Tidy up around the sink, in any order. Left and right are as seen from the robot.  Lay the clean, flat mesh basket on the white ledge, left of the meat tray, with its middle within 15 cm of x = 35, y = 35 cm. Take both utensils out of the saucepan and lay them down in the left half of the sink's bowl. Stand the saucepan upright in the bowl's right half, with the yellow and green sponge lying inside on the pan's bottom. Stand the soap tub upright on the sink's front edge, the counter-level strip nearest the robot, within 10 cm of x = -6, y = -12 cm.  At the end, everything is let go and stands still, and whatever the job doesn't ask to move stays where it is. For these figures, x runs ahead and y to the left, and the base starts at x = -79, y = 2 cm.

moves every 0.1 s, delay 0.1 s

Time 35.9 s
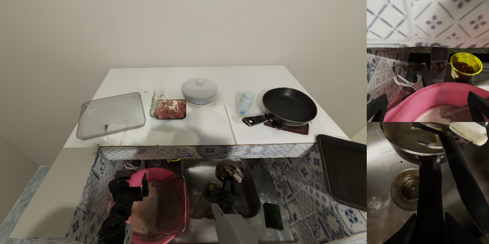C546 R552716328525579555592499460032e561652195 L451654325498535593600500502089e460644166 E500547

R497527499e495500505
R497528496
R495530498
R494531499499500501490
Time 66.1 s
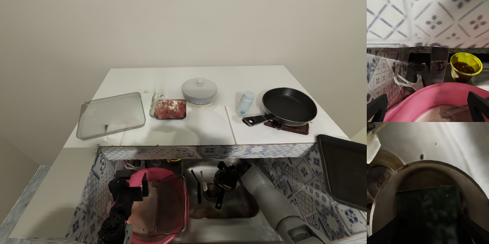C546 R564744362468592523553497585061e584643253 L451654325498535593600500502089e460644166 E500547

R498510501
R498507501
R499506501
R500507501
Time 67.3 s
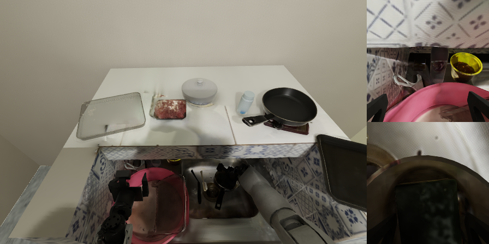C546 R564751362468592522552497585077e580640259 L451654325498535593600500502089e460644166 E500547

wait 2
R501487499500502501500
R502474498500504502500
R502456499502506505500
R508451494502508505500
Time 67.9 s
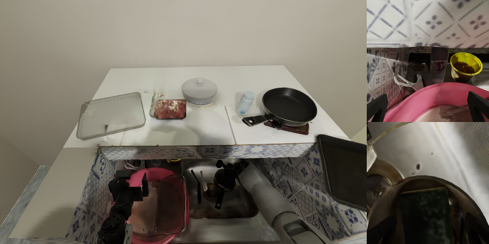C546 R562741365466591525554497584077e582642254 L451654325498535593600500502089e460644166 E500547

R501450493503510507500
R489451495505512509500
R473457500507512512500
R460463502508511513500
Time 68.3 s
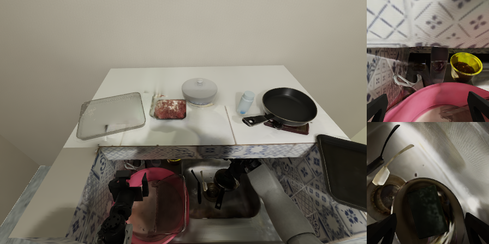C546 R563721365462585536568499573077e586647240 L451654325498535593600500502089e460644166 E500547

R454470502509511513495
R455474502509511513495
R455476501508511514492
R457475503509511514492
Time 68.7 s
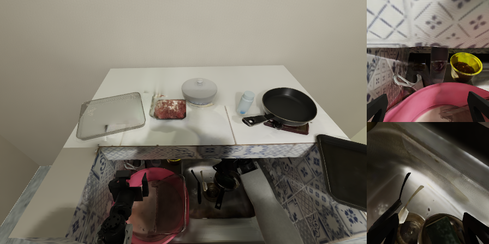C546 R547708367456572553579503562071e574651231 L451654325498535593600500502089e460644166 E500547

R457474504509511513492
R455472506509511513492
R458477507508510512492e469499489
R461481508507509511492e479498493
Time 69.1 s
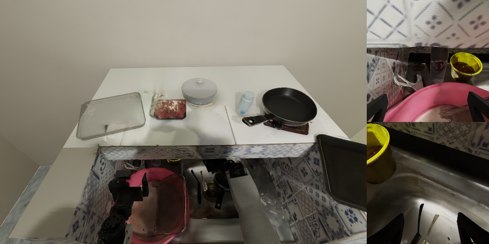C546 R531698370455557569587510549058e558651225 L451654325498535593600500502089e460644166 E500547

R469485507506508508492
R474492512504508505492
R466496514502507505492e487496510
R475498509501503503493e504500509 Le500500500
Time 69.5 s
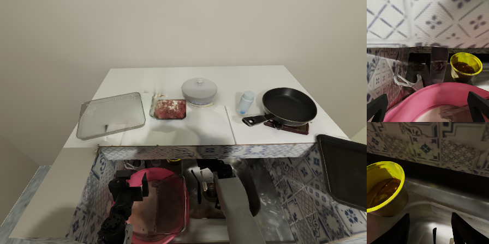C546 R519692374459546579591515538046e549650224 L451654325498535593600500502089e460644166 E500547

R480497510502502502500
R499498512502505500500
R491497514501504501500e507499514
R480500511e510499515
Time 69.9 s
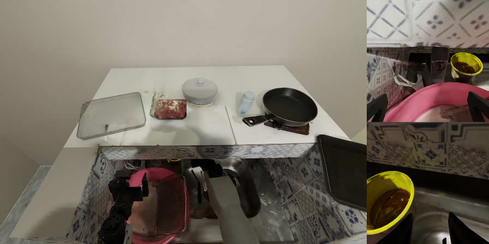C546 R513692377463544582593517533040e547649227 L451654325498535593600500502089e460644166 E500547

R483502510500500500500
R499502513500503499500
R496501509e509499512
R492501506500501500500e513500510
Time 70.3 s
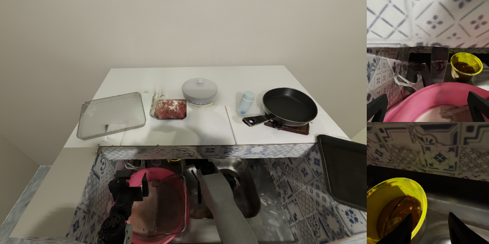C546 R506693381464544582593518532040e548649232 L451654325498535593600500502089e460644166 E500547

R493500506
R503501508501502499500
R500501506
R495501505500502500500e511500509
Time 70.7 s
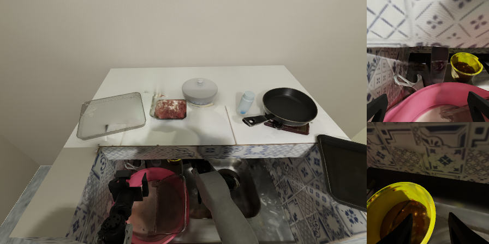C546 R502693382464544582593517532040e550648235 L451654325498535593600500502089e460644166 E500547

R497501504e515500509
R500498503
R509499504
R507501502
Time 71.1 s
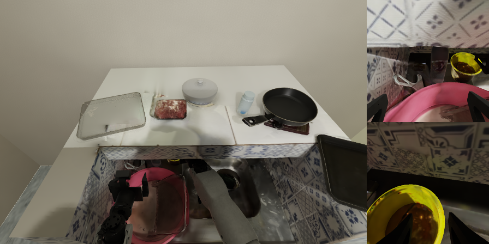C546 R500693383465544583594517531040e553648237 L451654325498535593600500502089e460644166 E500547

R502500501
hold
hold
R499506504495499499500
R498512507490497497500
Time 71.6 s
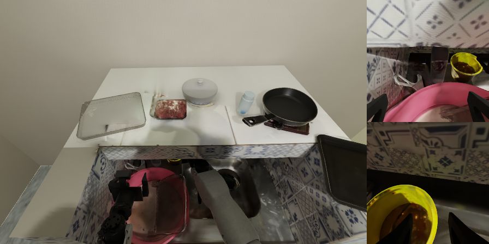C546 R501694384465545582594517530040e553648238 L451654325498535593600500502089e460644166 E500547

R496514512489497497500
R495512515492498498500e503490530
R493511513496499499500e505492525
R495512509
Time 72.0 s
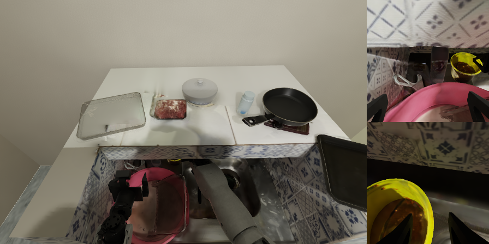C546 R499700387464556575593519531040e553646246 L451654325498535593600500502089e460644166 E500547

R502507506500500499460
R503504501499500500460
R501502499499500500475
R502504499499500499489
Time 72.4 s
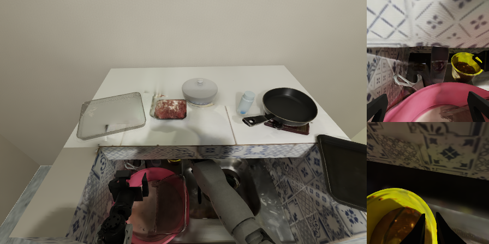C546 R498700390464556575593518531012e554644250 L451654325498535593600500502089e460644166 E500547

R501503498499500499489
R501503499500500500489
R503497497501501503490
R505490495503501505490
R510488489504501506490
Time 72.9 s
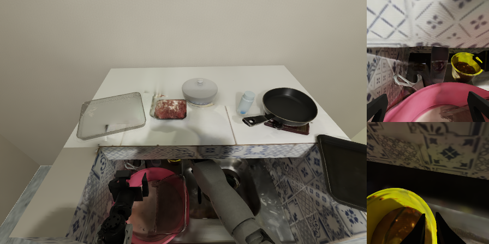C546 R499700390463555575593520531011e555644249 L451654325498535593600500502089e460644166 E500547

R515488486505501506490e522511479
R514490489504501505491e522508483
R514494494503501502493
R509494496502501501493
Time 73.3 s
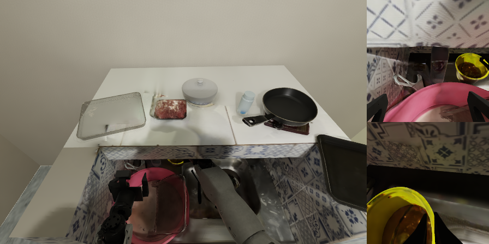C546 R503697384460549578592525531008e560648242 L451654325498535593600500502089e460644166 E500547

R504494495502501501493
R503492496
R502490497503500502493e511502496
R503490499503500502493e512502497
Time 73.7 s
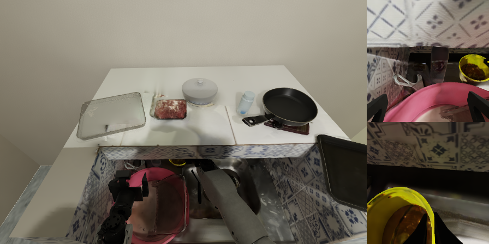C546 R506697382462549579592525529008e562649239 L451654325498535593600500502089e460644166 E500547

R504494500
R502495502
R499495502
R498494502
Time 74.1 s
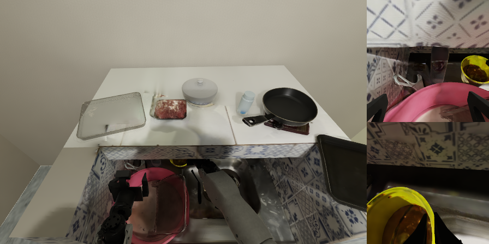C546 R507697381461548579592526529008e565649238 L451654325498535593600500502089e460644166 E500547

R498495502
R499496502
R499496502
R499496502
R499497501
R499498501
hold
R511499495
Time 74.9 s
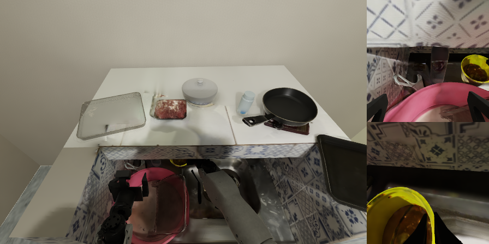C546 R507696381461547579592526530008e566649237 L451654325498535593600500502089e460644166 E500547

R522499490
R532502484499500501493
R541508482497501500493
R538508482497501500493
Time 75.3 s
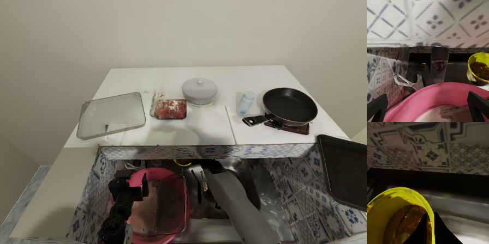C546 R515693379460545580592527530008e570650234 L451654325498535593600500502089e460644166 E500547

R533506480
R532506478498501500493
R532505478
R531504476497500501493
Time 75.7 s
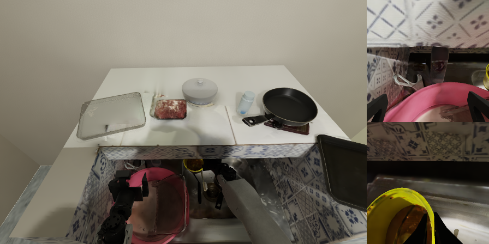C546 R529695371462548579592527528007e579652225 L451654325498535593600500502089e460644166 E500547

R529502474
R530503473498501500493e515501471
R526506468497501500493e512500467
R521507465496501501494
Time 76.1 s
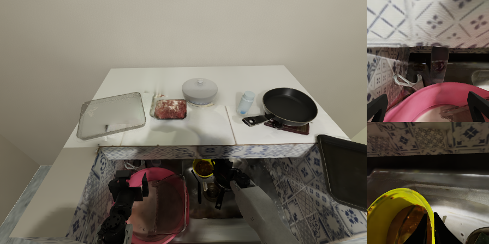C546 R541694363462548579592529526007e587652216 L451654325498535593600500502089e460644166 E500547

R516506463496499501494
R514506461496499501494
R514504461497500501494
R515504462497501501494
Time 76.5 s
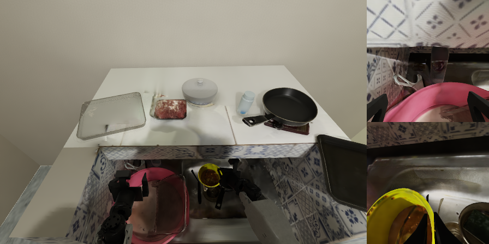C546 R547694350461551577591531525007e591651203 L451654325498535593600500502089e460644166 E500547

R511506460496501501494
R509506458496500501494
R508505459496500501494
R508505459496500501494e504491463
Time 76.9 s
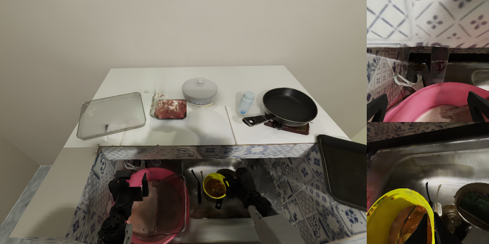C546 R551694336461552576591533523007e595648190 L451654325498535593600500502089e460644166 E500547

R508505459496500501494e503490463
R507505458496500501494
R505505457496500501494
R506504457496500502494
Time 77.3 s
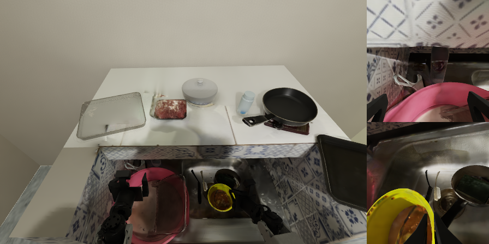C546 R555694322462555575591535521007e597644177 L451654325498535593600500502089e460644166 E500547

R507504459496500502494
R508505460497500501494
R507505459497500501494
R504505467497500501494
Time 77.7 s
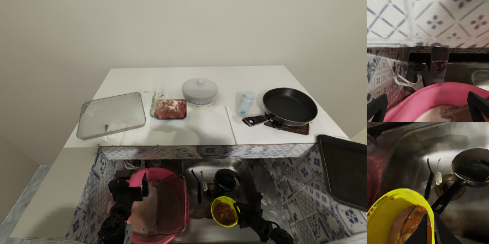C546 R558694308461556573591537520007e599639164 L451654325498535593600500502089e460644166 E500547

R503511473497500501494
R502518475
R501518483e496495489
R501519486e495498493
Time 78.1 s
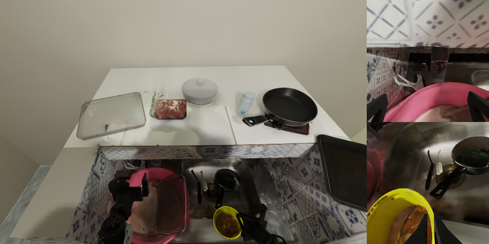C546 R559697298460557572590538519007e600634157 L451654325498535593600500502089e460644166 E500547

R501512492498500500530
R500508495498500500530
R500507495498500500523
R500506495498500499505
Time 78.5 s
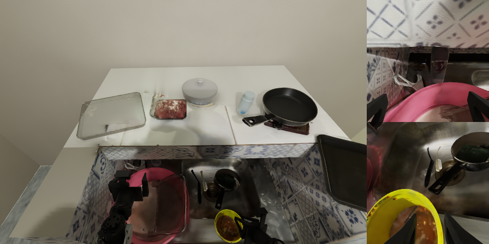C546 R559699297460556572590539520033e599634156 L451654325498535593600500502089e460644166 E500547

R500506495
R501507495
R501505496
R503489498
R505475499
R513457505506501494500
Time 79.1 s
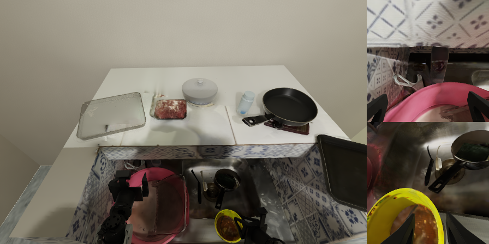C546 R559697297460557572590539519035e600633156 L451654325498535593600500502089e460644166 E500547

R520450507510502489500
R512470501506501492500
R503491498e499497495
R500503497
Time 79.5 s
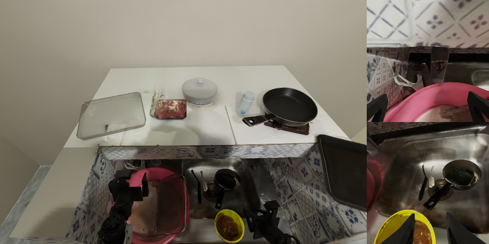C546 R565680300467553578594528521035e602630152 L451654325498535593600500502089e460644166 E500547

R500504498
hold
hold
hold
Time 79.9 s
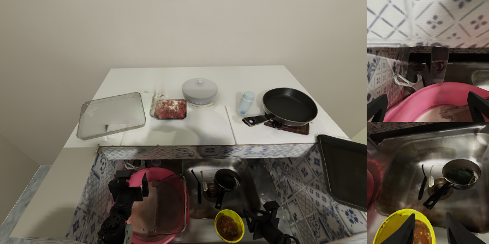C546 R565681300467553578594528520035e602631152 L451654325498535593600500502089e460644166 E500547

hold
hold
hold
hold
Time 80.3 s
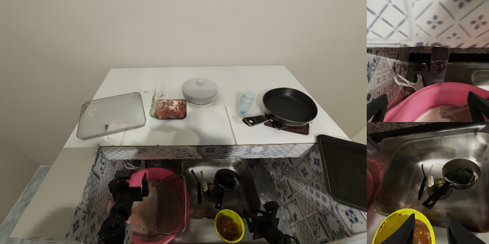C546 R565681300467553578594528520035e602631152 L451654325498535593600500502089e460644166 E500547

hold
hold
hold
hold
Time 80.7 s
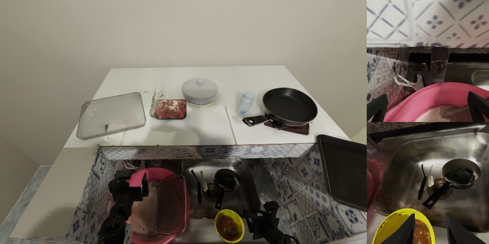C546 R565681300467553578594527520035e602631152 L451654325498535593600500502089e460644166 E500547

hold
hold
hold
hold
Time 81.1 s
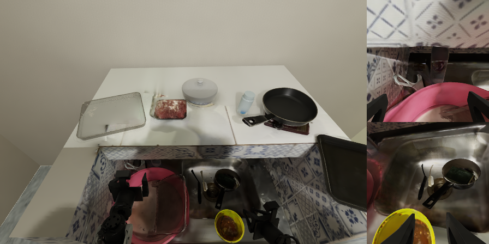C546 R565681300467553578594527520035e602631152 L451654325498535593600500502089e460644166 E500547

done
